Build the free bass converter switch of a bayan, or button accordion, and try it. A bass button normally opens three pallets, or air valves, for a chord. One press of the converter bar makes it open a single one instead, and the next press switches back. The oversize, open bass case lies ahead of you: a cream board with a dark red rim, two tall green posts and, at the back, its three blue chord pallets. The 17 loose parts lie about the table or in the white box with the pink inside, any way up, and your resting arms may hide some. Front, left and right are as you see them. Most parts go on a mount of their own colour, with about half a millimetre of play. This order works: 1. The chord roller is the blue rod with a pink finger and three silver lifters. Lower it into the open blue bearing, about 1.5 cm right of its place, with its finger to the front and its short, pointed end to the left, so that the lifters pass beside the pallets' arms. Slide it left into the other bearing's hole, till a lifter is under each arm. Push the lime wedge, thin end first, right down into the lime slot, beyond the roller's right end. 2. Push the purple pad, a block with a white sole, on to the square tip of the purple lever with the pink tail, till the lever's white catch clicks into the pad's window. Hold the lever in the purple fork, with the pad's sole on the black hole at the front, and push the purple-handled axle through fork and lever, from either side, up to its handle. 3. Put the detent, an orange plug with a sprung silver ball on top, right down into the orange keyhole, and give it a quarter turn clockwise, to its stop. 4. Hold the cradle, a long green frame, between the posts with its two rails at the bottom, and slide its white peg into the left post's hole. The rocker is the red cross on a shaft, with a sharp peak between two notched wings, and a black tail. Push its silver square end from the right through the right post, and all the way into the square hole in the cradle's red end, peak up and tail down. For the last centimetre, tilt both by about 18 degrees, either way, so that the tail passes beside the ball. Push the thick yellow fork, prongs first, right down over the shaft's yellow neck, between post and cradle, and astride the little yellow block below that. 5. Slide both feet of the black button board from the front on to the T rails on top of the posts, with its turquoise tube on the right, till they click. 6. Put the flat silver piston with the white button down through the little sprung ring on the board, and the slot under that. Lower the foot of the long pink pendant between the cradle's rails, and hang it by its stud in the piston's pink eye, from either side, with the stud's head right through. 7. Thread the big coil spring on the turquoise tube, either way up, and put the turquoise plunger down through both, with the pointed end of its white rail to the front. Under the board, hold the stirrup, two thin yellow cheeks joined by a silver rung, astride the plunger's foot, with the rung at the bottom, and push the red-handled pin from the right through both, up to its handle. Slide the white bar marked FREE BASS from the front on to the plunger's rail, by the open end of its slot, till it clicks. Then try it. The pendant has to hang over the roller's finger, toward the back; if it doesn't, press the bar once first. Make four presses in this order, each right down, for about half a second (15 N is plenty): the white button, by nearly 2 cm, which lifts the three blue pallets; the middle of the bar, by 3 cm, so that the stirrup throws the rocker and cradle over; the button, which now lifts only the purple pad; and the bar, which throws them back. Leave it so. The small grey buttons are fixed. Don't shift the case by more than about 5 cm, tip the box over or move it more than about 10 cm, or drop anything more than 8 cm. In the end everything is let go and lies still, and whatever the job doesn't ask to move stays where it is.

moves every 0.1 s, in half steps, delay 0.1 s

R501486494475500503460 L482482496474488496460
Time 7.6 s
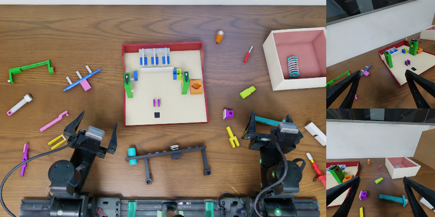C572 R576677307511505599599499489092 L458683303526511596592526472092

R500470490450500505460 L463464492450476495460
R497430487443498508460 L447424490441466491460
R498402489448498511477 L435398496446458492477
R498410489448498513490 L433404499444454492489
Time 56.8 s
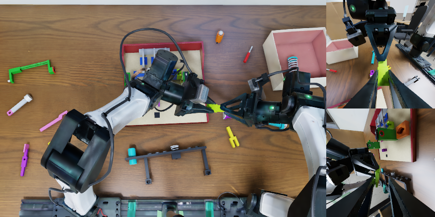C572 R543682312416548526547588489031 L532683311593527476474502403021

R486492499497502505500
R490490498
R492488498
R494488499
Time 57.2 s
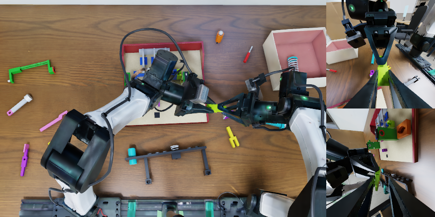C572 R541683312416548526546588487031 L532683311593527476474501403021

R494488499
R494488499
R494490499
R496492499
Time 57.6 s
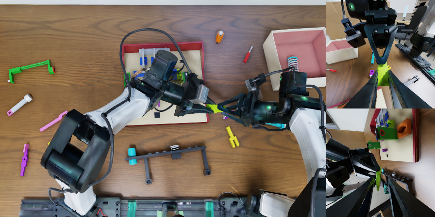C572 R541682312416547526546588487031 L532683311593527476474501403021

R498496500
hold
R498500500500500500470
R500500500500500500470
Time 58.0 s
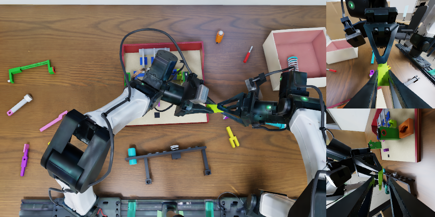C572 R541681312415546526544589487020 L532683311593527476474501403021

R500500500500500500491
R500502500500500498495
R500500500500500498495
R500500500500500498495
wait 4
L500498500500498498515
L500498500500498498515
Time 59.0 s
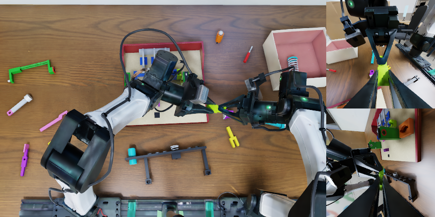C572 R540681312415547526545589487006 L532683310593527476474501403022

L500500500500500500512
hold
hold
hold
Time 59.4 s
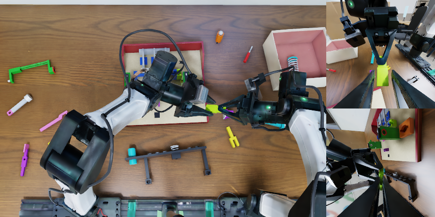C572 R540681312415547526545588487006 L532683310593526476475501403035

L483494511
L464490517500498500500
L441476526505498497500
L422462536510498494500
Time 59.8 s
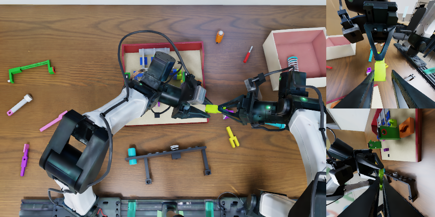C572 R540681311415547525545589487006 L528684309592528475475494403035

R503502503 L433462526512500492508
L453466516516500491508
L465476502511500494500
L464484498502496498500
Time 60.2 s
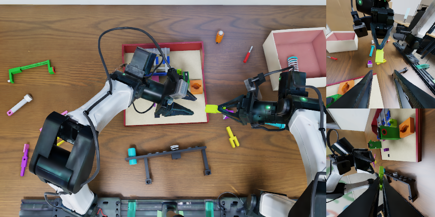C572 R540681311415547526545588487006 L518682311593529476478491403042

L460490495498494502500
L459496491493494503500
R469478528514494485495 L458502485491494504500
R438458556527488469495 L458504485489494504500
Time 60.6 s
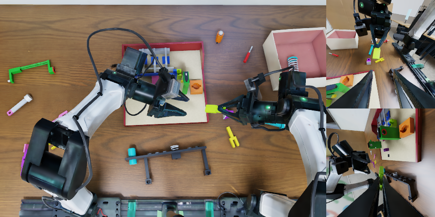C572 R540681312416547526546588489006 L512679310593530478481486403042

R415432569532494468495 L461502483489494504500
R414420573533504472495 L461502483489494502500
R423432559524514483495 L459500481487492503500
R429442552523518489495 L456500478485492503500
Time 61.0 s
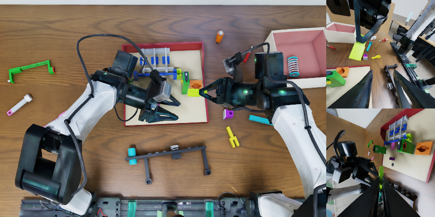C572 R525672322420553529558580514006 L506679306592531478485477404042

R440456540517518496495 L447496472474486505500
R445464535516518500495 L441494469466482507500
R453470528514518503495 L439488468450476512500
R456478523511516505495 L441484472440470513500
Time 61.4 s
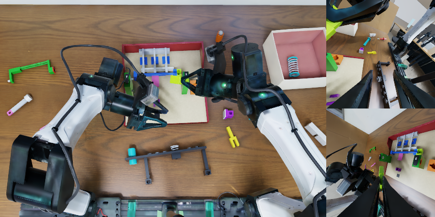C572 R513666328422549539560576524006 L498677300593532480495459409042

R477492513502514502495 L448484484429466515500
R494506507494512501495 L453486492423464516500
R503510505492510500495 L459490499418464517500
R502510502494506501495 L464488504420464519500
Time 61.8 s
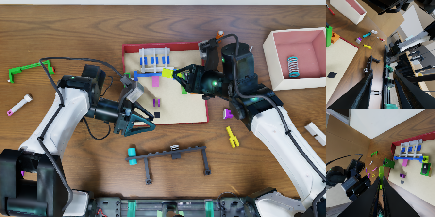C572 R509663330423546545560575526006 L491672297593532483510432427042

R500510502494504501495 L467486511420462519500
R500510500494504499495 L469484518420462519500
R500510500494504499495 L470480526418460521500
R500508500 L471482530416460520500
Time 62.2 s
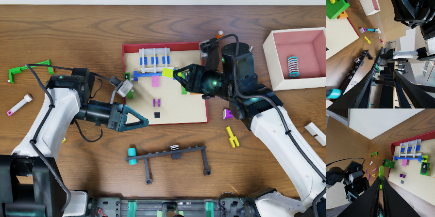C572 R509663331424546546560576524006 L486668297593533487529409471042

R500508500 L474482535414460520500
R500508498 L475484539412460517500
R498506498 L481486551410458517500
R498506498 L482490562408458517500
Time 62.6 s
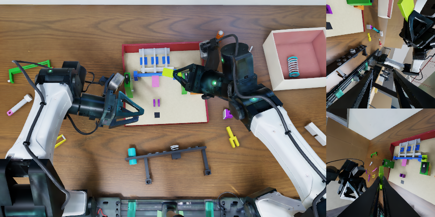C572 R509664331424547546561576523006 L484662303593536491537408515042

R500504500 L496492581406458516500
L507492598406458516500
L520496605413460514500
L530500605422466511500
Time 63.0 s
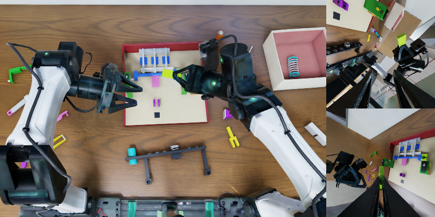C572 R509664331425547546561576522006 L484658317592538495534425557042

L538504595428470509500
L542506589435472506500
L541516556452480506500
L538524531464486506500
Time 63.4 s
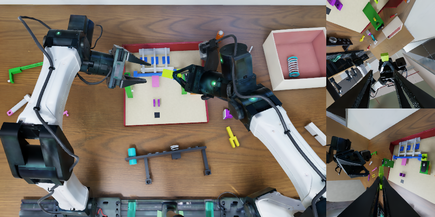C572 R509664331425547545561576522006 L490656333592538496526445579042

L530526513474492507500
L521528507480494506500
L511528505484496507500
L504528501487496505500
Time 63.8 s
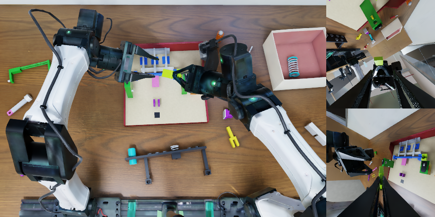C572 R509664331425547545561576522006 L495656336592538496523451584042

L502526500490498506500
L502526500490498506500
L502522500493500505500
L502522500493500505500
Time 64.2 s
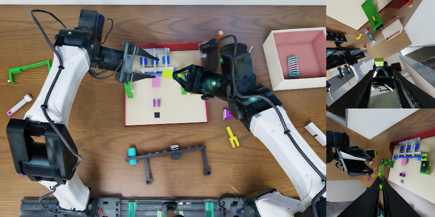C572 R509664331425547545561576522006 L495657336592539496523454586042

L502522500495500505500
L502520502495500503500
L502516502
L500510502
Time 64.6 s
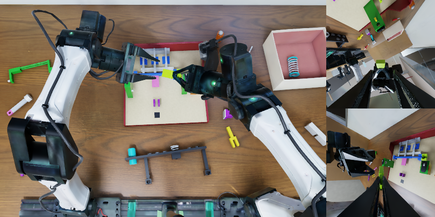C572 R509664331425547545561576522006 L495659336592540496524456586042

L500504502
hold
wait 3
L513506497
L522510495
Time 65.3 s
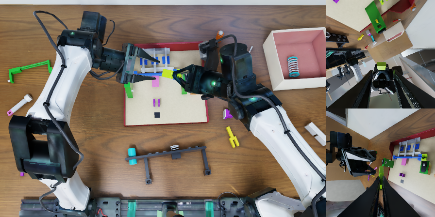C572 R509664331425547545561576522006 L495660337591540496524456586042

L525512487
L521502488494498499500
L516494491
L514490491
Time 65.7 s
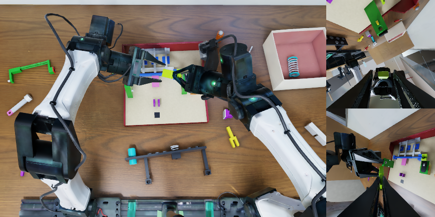C572 R509664331425547545561576522006 L500665337592540495524456587042

L510486490
L510484490
L512482492
L512480490
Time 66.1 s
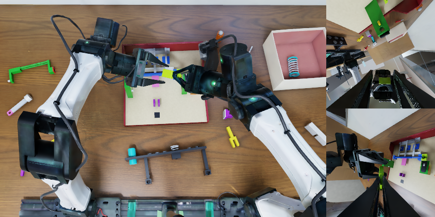C572 R509664331425547545561576522006 L502667337592539494524458588042

L508478490
L502476492
L499474494
L499474494506500499500
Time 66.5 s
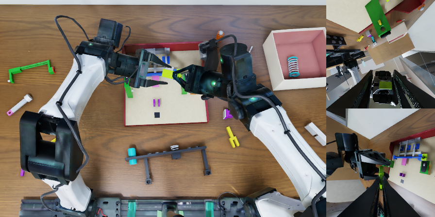C572 R509664331425547545561576522006 L503667336592540494523459588042

L499474494506500499500
L499474494506500499500
L499476494506500499500
L499484496
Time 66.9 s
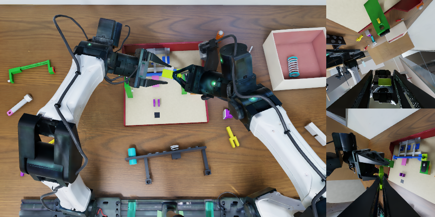C572 R509664331425547545561576522006 L503665336592539495523458588042

L500494498
hold
L500502500500500502460
L500502500500500500460
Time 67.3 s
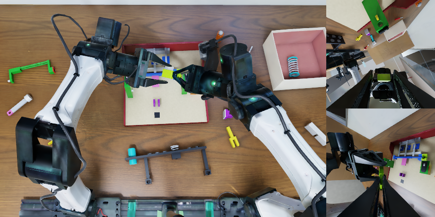C572 R509664330424548545561576522006 L503664335592539495523456587032

L500500502500500500479
L500500502500500500479
L500500502500500500479
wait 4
R500498502502500500515
R500498502502500500515
R500500500502500500511
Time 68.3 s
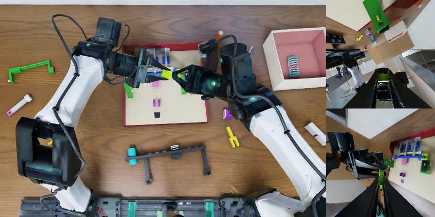C572 R508664330424547545561576522014 L503664335592540495523457587021

hold
hold
hold
R516494493
R532486487498502500500
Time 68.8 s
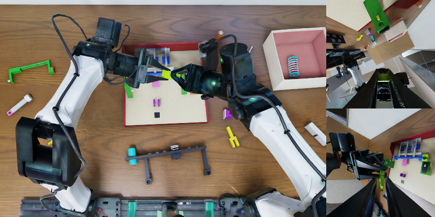C572 R508664331424547545561576523020 L503664335592540495523457587021

R553470473
R566446461
R571484485524490483500
R562528514543476462500
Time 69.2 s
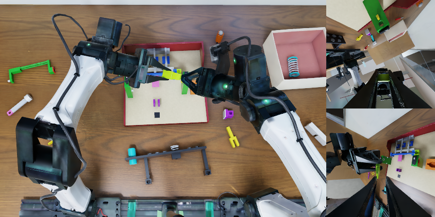C572 R517662327426550545563575520020 L503664335592540495524457587021

R558572527553462444500 L502476517521506498490
R561600530554458434500 L507452532543514499490
R566616533550454429500 L511430543567522501490
R568616536551450427500 L512424546582528500490
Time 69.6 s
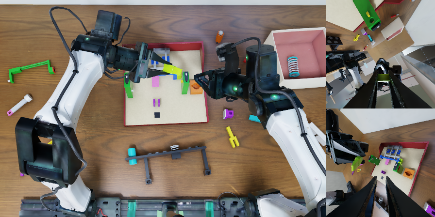C572 R526670332432556547573551546020 L504657338592540497526447581021

R560610544546452432500 L513424542590532501490
R549604546540456439500 L515426536593534504490
R528590549528466455500 L514432530597534505490
R512578550517474469500 L517438524599536506490
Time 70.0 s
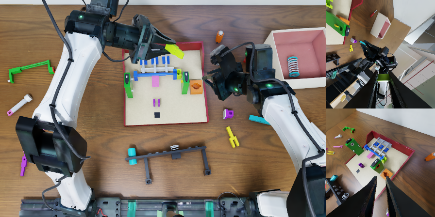C572 R533684340439564546571518569020 L506644343592540500534422552021

R501564551509484479500 L518458520599538508490
R495546558509490488500 L520474521598538509490
R494516546510494494500 L519500525598538511490
R499502524505498497500 L519516527598540511490
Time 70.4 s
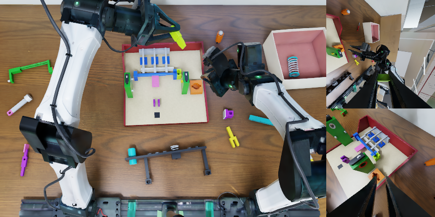C572 R534698349443569544564504577020 L508633345591540506540409497021

R499492512 L520542531597540513490
R497490512 L523560536597542513490
R497490512 L525590536595544515490
R498490510 L525622534588544518490
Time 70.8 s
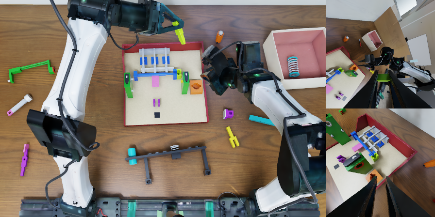C572 R534698350443569544563502578020 L510637349591540509539425447021

R498494508 L523644528576540519490
L518652518566538519490
L515640507556534516490
L512628501550532515490
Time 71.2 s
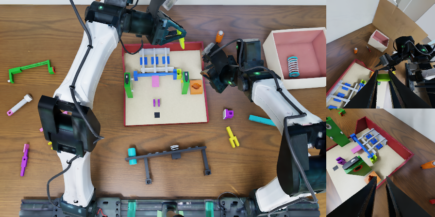C572 R534697351443569545563501577020 L512656354590543509530455416021

L510616494544528514490
L508610490541526511490
L505606485534524512490
L506602481530524511490
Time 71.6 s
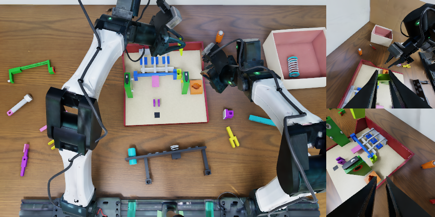C572 R534697351443569545563501577020 L512672356589545509520478405021

L504594480526522510490
L505588479525520510490
L505582477521518509490
L503580476519518508490
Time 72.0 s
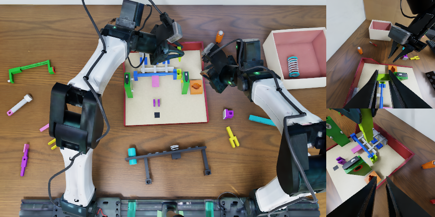C572 R534697351443569545563501578020 L512682355588547508512494401021

L505580479513514507490
L502580480507510506490
L502570480501508504490
L502558480497506505490
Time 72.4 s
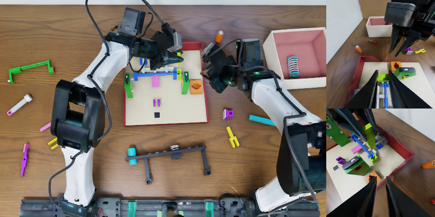C572 R534697351443569545563501578020 L512690355588548508507503400021

L504544482497504503490
L504536482
L504534480495504503490
L504532480495504505490
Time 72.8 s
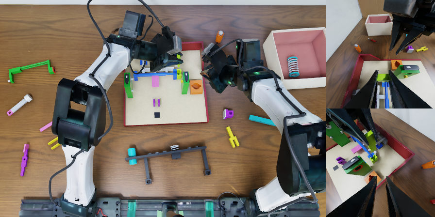C572 R534697351443569545563501578020 L512692355587548508507504400021

L504532480495504503490
L504532482495504503490
L502528484495502503490
L500518492
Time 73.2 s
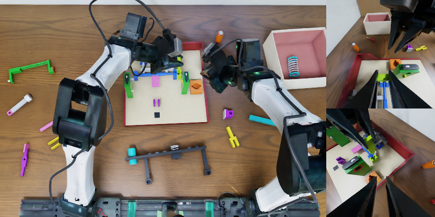C572 R534697351443569545563502577020 L512695353587549506505502400021

L501508496
hold
hold
hold
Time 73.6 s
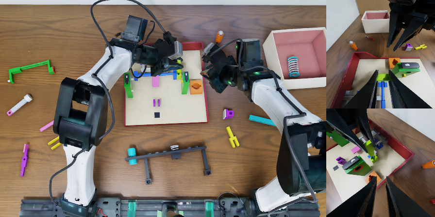C572 R534697351443569545563502577020 L512696352587550505505502400021

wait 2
L500504498
L503508497
L503510497
L502510498
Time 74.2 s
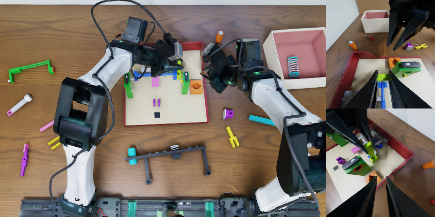C572 R534697351443569545563502577020 L513697352587549505505503400021

L502510500
L500510500
L500510500
L500506500
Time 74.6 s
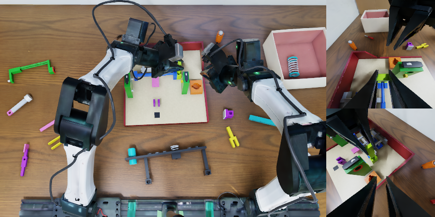C572 R534697351443569545563502577020 L513698352587549506505503400021

hold
hold
hold
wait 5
L500500502500500500507
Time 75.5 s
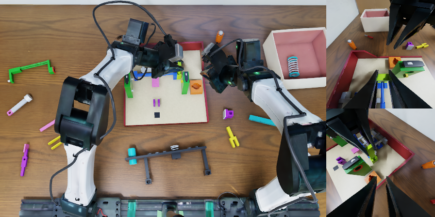C572 R534697351443569545563502577020 L513699352587550505505502400021

L501500504
L501502504
L501502504
L501502504
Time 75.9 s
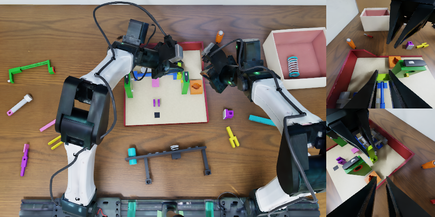C572 R534697351443569545563502577020 L513700352587550505505501400021

L501502504
hold
hold
hold
